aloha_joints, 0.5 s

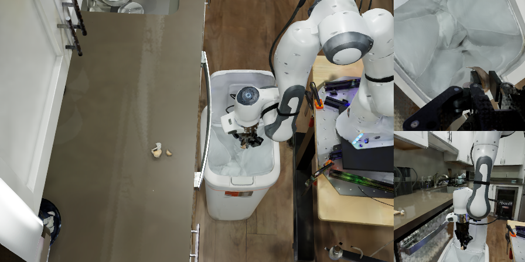R joints 4 26 4 -149 -4 171 -50, 389 63 -218, -8 0 -100, -89 46 7, 18. Camera 525 849 1403, 3 -45 -89, -100 -8 1
[0.074, 0.450, 0.063, -2.604, -0.074, 2.990, -0.880, 0.21]

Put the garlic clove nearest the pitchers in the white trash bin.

[0.095, 0.693, 0.021, -2.538, -0.060, 3.182, -0.782, 0.00]
